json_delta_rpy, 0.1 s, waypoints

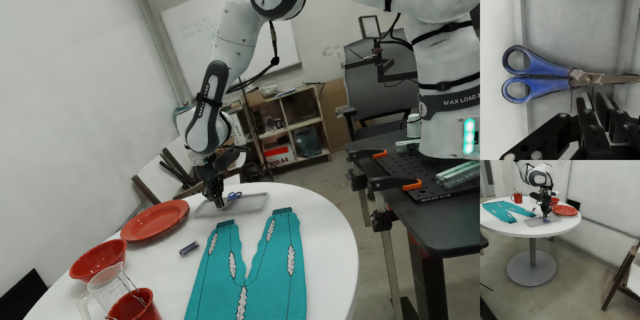R 654 -175 26, 0 1 -100, 23 97 1, 12. Camera 346 679 439, 21 -93 -30, -95 -11 -30

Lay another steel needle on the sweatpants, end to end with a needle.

{"arm": {"position": {"x": 12.4, "y": -2.6, "z": -7.1}, "rotation": {"roll": -0.4, "pitch": -1.3, "yaw": -0.2}}}
